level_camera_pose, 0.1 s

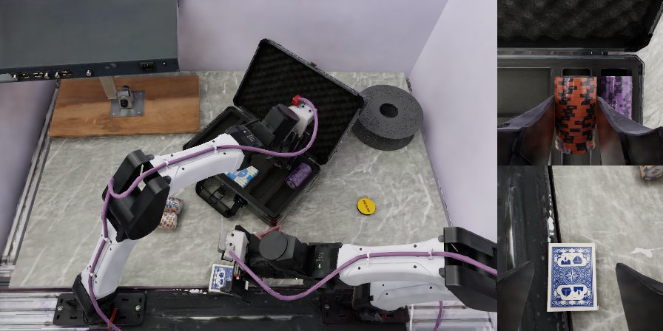R -25 870 248, -86 48 13, 14 -2 99, 84. L 119 846 549, 49 67 56, 76 -1 -65, 40. Camera 958, 2 86 51, 100 -2 0
R494717312414548513514498599084 L530712387549567556576499435040

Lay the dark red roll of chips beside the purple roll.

R494721312415552513514498599084 L530712387549567555575499434026
